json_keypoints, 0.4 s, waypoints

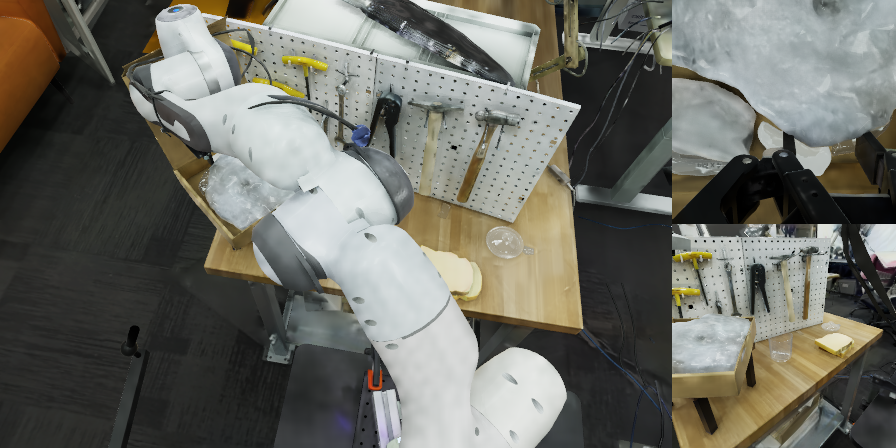R 517 546 224, -9 -5 -99, -77 64 4, 47. Camera -130 162 1086, 51 9 -85, 18 -98 0
{"arm": {"points": [527.7, 552.2, 343.7, 542.5, 524.7, 223.1, 491.3, 567.8, 225.6]}}

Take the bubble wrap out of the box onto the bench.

{"arm": {"points": [501.0, 512.7, 427.3, 499.6, 460.4, 314.2, 448.7, 504.4, 314.5]}}
